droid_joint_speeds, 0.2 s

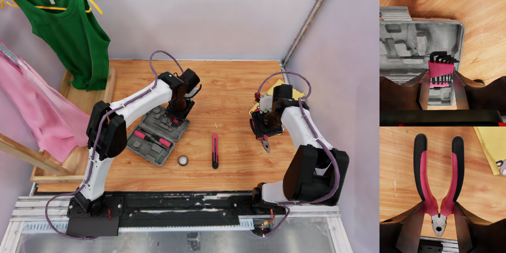R joints -10 83 56 -48 -5 -22, 262 -345 81, 27 5 -96, 22 -98 1, 44. L joints -43 127 113 -64 -3 -12, 329 6 81, 17 -9 -98, -49 -87 -1, 35. Camera -101 -30 844, 47 -2 -88, -1 -100 2

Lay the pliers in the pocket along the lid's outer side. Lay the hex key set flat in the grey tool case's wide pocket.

[0.00, 0.00, 0.00, 0.00, 0.00, 0.00, 0.66, 0.01, 0.24, 0.31, -0.08, 0.00, 0.01, 0.76]
